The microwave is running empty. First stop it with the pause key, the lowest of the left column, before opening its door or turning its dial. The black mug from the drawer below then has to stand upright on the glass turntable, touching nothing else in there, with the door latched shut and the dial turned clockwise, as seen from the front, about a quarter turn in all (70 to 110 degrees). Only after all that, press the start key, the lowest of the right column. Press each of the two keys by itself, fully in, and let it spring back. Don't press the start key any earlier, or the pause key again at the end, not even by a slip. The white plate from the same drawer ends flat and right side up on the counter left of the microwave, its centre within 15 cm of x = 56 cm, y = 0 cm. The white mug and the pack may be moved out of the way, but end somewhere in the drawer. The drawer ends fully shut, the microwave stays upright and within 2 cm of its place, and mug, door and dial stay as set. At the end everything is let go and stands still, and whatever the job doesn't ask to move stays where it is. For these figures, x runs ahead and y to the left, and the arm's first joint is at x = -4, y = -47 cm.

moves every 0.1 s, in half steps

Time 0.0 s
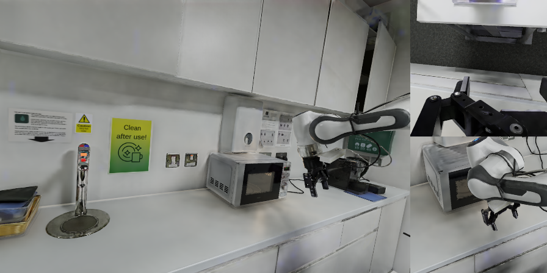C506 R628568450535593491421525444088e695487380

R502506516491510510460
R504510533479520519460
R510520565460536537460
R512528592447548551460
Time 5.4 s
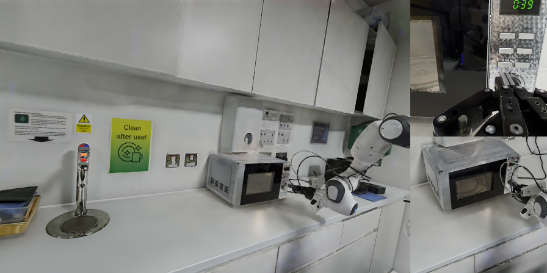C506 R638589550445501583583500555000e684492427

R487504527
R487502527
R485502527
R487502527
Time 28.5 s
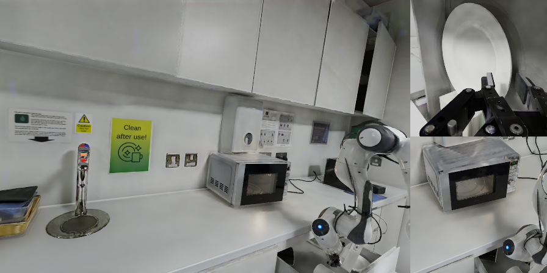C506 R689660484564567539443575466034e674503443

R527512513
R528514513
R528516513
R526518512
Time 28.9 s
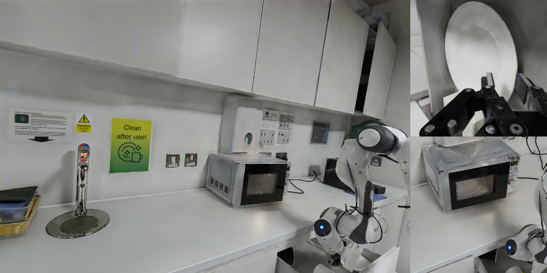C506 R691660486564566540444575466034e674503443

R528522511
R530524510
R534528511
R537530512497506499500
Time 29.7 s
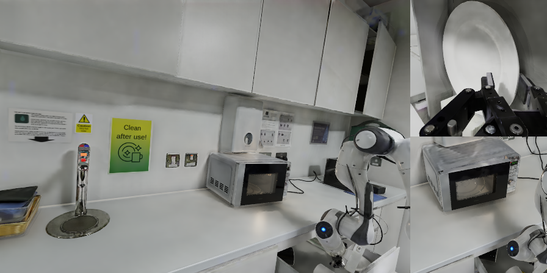C506 R693663487564566540444575465032e674505445

R519514510499504498466
R519510510499504498470
R522506513501504497479
R525506514501504497488
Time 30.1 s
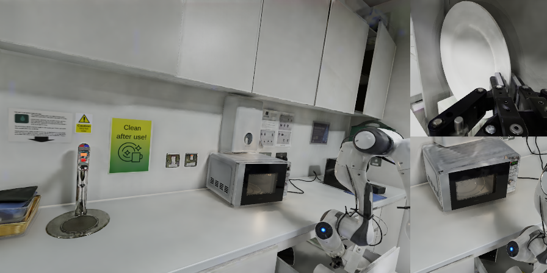C506 R693664486563567540443575465012e674506446

R525506514501504497488
R525506514501504497488
R525506514
R525506514
R525506514
R525506514
R520488507
R515470501
R510452494
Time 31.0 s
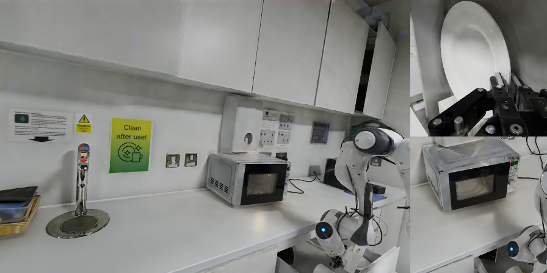C506 R693663486563566540443575466012e674505445

R506436487
R504418481500508494490
R503408473501512491490
R496384472505512485491
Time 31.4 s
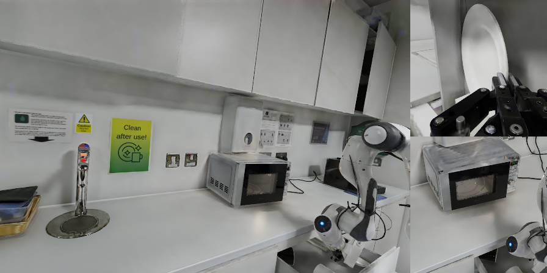C506 R693653486567563539444577470006e676499437

R487366473510512481493
R482352477516510479495
R485338484519508476495
R487332488519508476495
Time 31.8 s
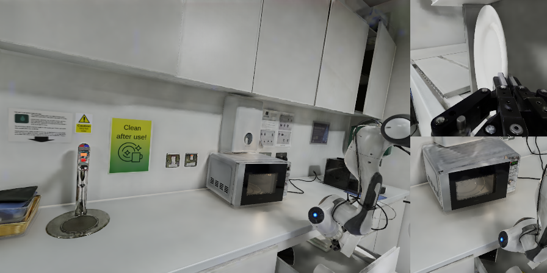C506 R690635484575554539450584480005e677492422

R491330488519508476495
R488336492515508477495
R484342493513506478495
R468370512501500485495
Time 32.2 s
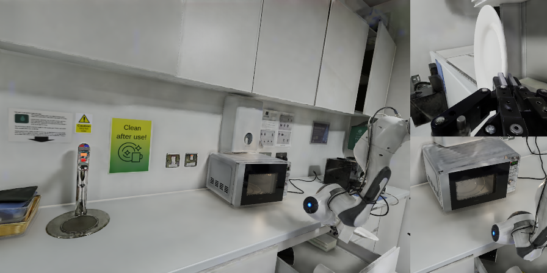C506 R687613484581542541459591490005e680487407

R453396533492492490495
R449428541485490495495
R456450541483490496495
R471470524485496495495
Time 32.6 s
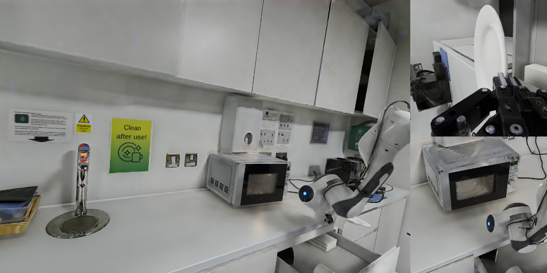C506 R681603490579542544461591484005e683486401

R483482511490500495495
R493488503492502497495
R496490501492502497495
R496490500492502497495
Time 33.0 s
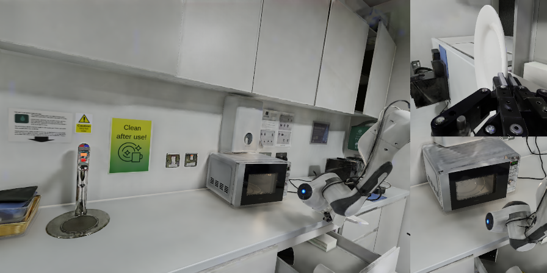C506 R680603491579542544462591482005e683486401

R496490500494502496495
R496490501
R496492501
hold
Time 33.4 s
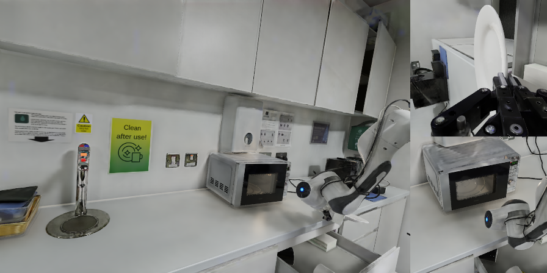C506 R679601491580542543463591480005e682486401

hold
hold
R503504501
R503504501
hold
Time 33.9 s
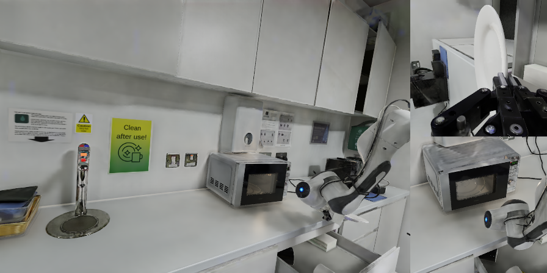C506 R679601490580542543463591480005e682486401

hold
hold
hold
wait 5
R470494494502492499495
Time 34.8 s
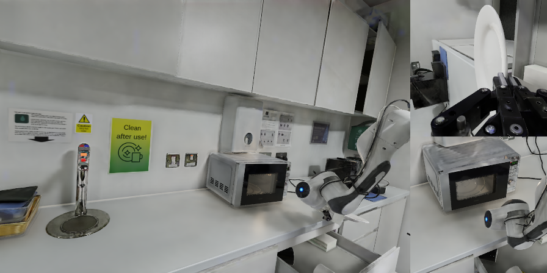C506 R679601491580542543463591480005e682486401

R440488489504484499495
R394476476507470495495
R360468466510460492495
R340462457510452492495
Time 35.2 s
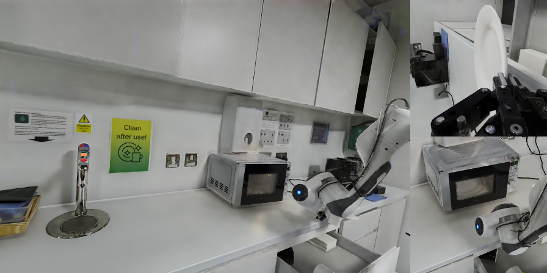C506 R664599488574539555468592477005e681487399

R334462452510450492495
R333468451508448493495
R336474452506446493495
R336484452504442494495
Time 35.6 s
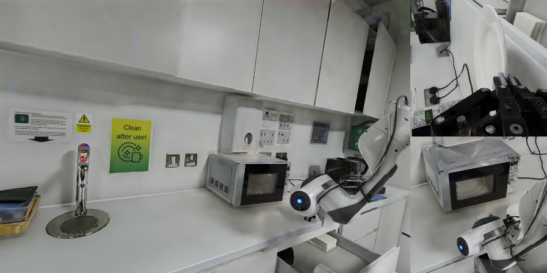C506 R638595480557535575477594474005e679487396

R334490452502440495495
R332498449499438496495
R328502448496436495495
R325506447494436496495
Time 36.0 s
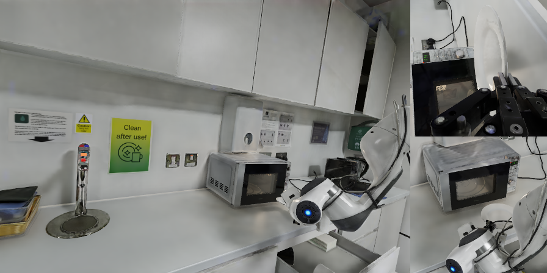C506 R614593472532533589486594469005e676487395

R325506445494436496495
R324510443494436496495
R324512439494436496495
R325516434492438495495
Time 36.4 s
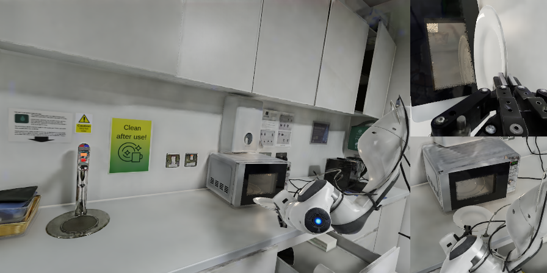C506 R588594464503534594497594466005e673488396

R327520429492440495495
R326522427489442494495
R326524426489442494495
R335526428491446493495
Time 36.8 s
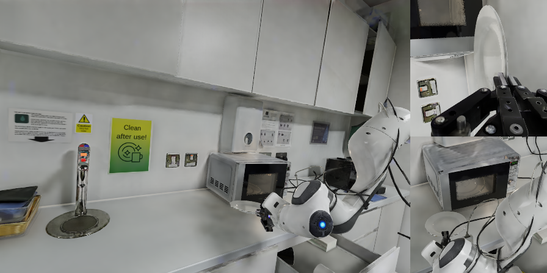C506 R563595454477537590508593463005e667490401

R346526433491448493495
R376530445492458495495
R402534456493468494495
R429538472495478493495
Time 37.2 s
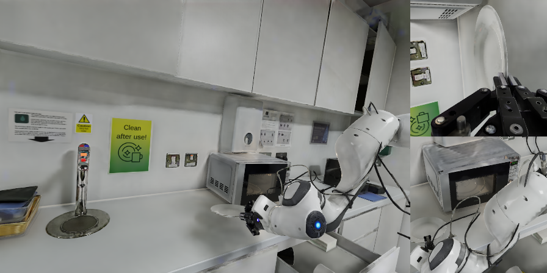C506 R547598448462540584515592463005e660493407

R445542478496482495495
R454548486496486495495
R460550490499490496495
R463550493499492496495
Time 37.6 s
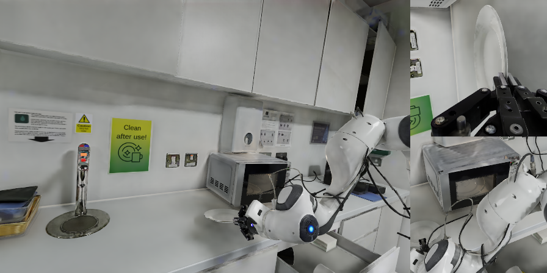C506 R541604448460542581518591462005e655497412

R466550494499494498495
R473536491500494500495
R479522489
R486510486503494501540
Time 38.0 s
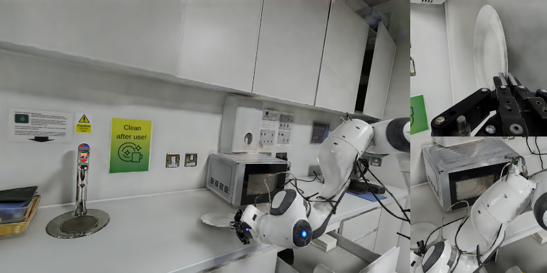C506 R538608449460542581519591462006e651500415

R492506484500494500540
R494506483500494500539
R496510484500494500530
R498510484499496498521
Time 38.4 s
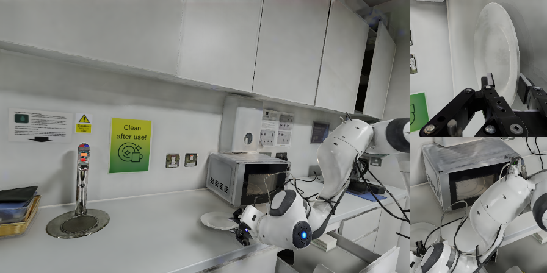C506 R537608448458541581519591463038e650500414

R500510489497496499512
R502508493
R504506499
R504506500
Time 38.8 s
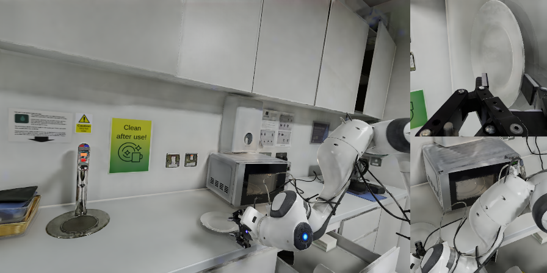C506 R537609447458542580520591463046e650501414

R504504500
hold
hold
hold
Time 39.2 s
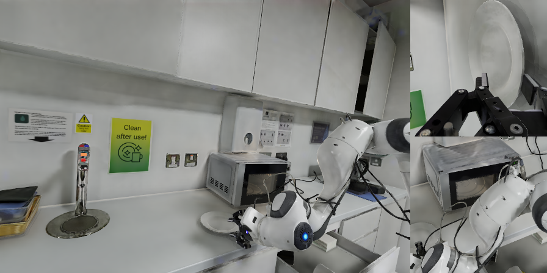C506 R537610447458543580520591462046e650500414

hold
R512492480
R522488462
R533480451501502502500
R539472446501506502500
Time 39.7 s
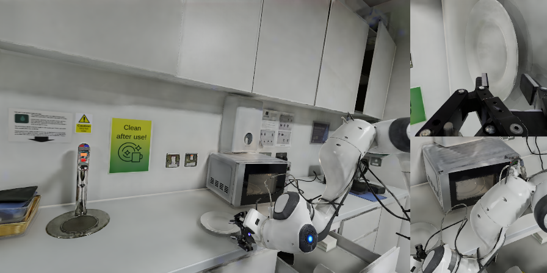C506 R538610443456543579520590462046e651499412

R553460471496520506460
R561450496491534510460
R576432535484556519460
R588418563477572524467
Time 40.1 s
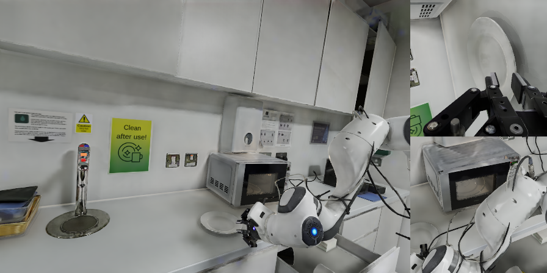C506 R546604442467547582507588453020e656496408

R600406582473586530476
R602398594469592531485
R603396602467594536494
R603398606466594539500
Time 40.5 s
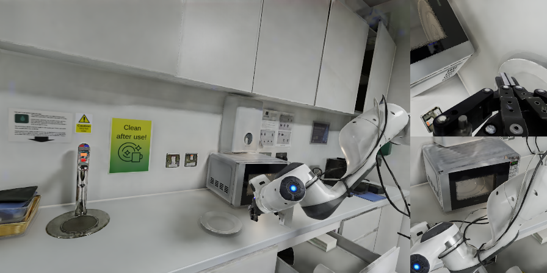C506 R560589457496558582468576444000e665491403

R605402616466590541500
R604408621467588543500
R602412621468586544500
R598416621466584545500
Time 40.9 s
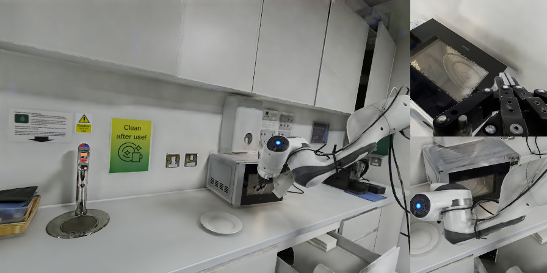C506 R575574478515571569428556458000e674488401

R593418619467582547500
R589422620466580550500
R585428622468578551500
R581434623470574555500
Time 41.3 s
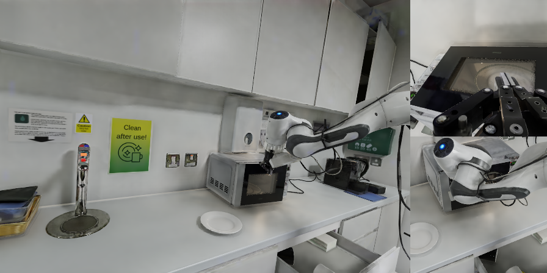C506 R591560500518584551405528487000e679487402

R578438624470572556500
R572442627473568558500
R567442631474568559500
R561446635474566561500
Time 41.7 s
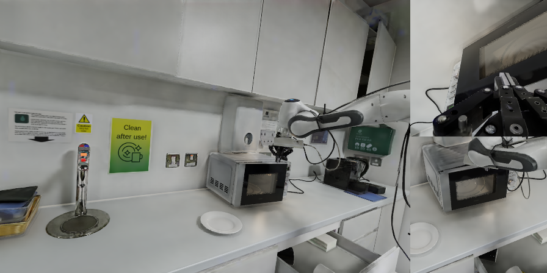C506 R606548521506593537403498523000e681487406

R550466631474564561500
R542484627474562561500
R534512617474558561500
R529530609474556561500
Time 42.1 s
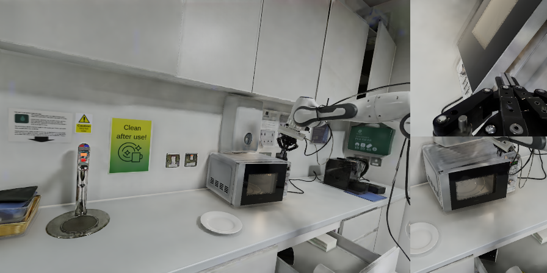C506 R619543540487594530421472554000e683488413

R523542594477550556500
R518544581477546552500
R506538560481534539500
R496530545484526532500
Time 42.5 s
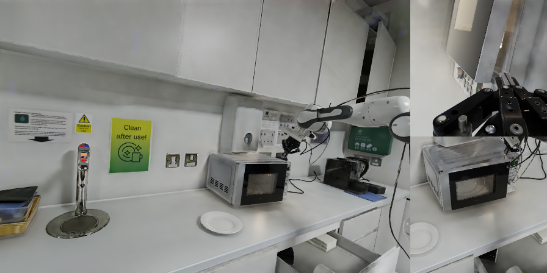C506 R626548552472592529444460573000e684490420

R481520524486514520500
R474514510490506512500
R471512503491500510500
R470510501492498507500
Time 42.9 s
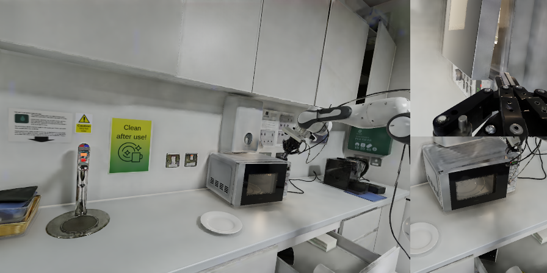C506 R627549555469591529450459576000e684490422

R472512500492498507500
R473512502493498505500
R477512500493498505500
R483510500494498502500
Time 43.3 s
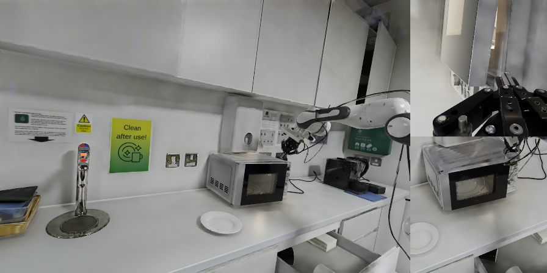C506 R624550555467590527451459577000e683491423

R490506497
R499500496
R502498495
R502496495
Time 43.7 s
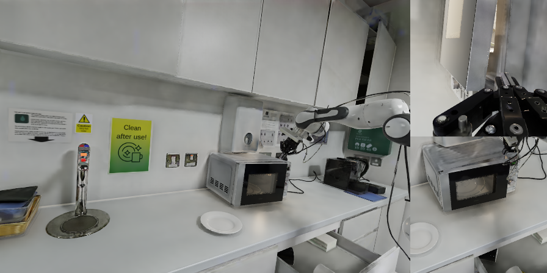C506 R623550555466591526450460577000e683491424

R502498495
R503500497
R503500497
R503500497
R503500497
R503500497
R503500497
R503500497
R503500497
R503500497
R503500497
R503500497
R503500497
R503514497
R504528499
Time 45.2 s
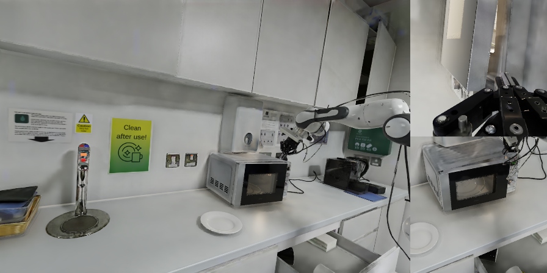C506 R623551555467591525450460577000e683491424

R502540499502498499500
R499546503
R498546505
R495544504506496500500
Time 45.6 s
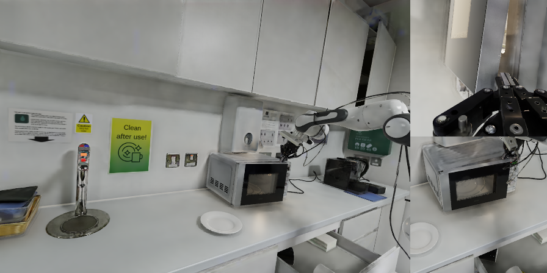C506 R624557554468591524451462578000e683491424

R498534484506492500500
R500524468507490502500
R503510452507488502500
R507498441509488501500
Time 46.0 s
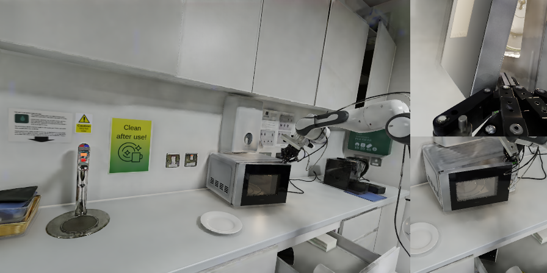C506 R625561550467592523448462577000e684490421

R510496432511484500500
R511496427511482500500
R512498410514470497500
R515500394516460496500
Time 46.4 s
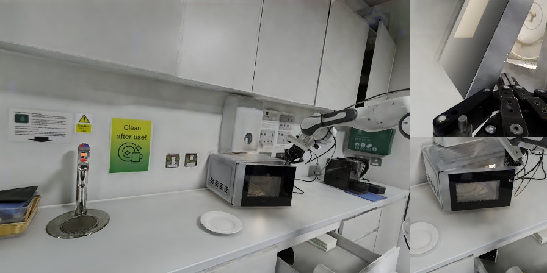C506 R627560539466592521440461570000e686487411

R511500374519452495500
R508500360521446494500
R499500346521440494500
R491500338522436491500
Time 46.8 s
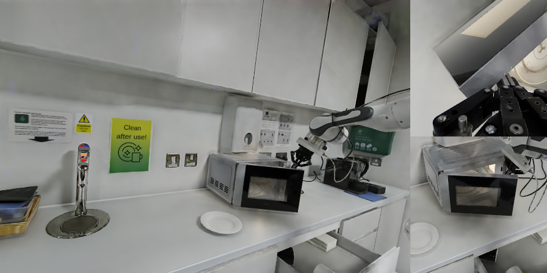C506 R628560520464591519423459549000e690486395

R479502334522434491500
R470500334521432492500
R461500343521432492500
R455500355521434492500
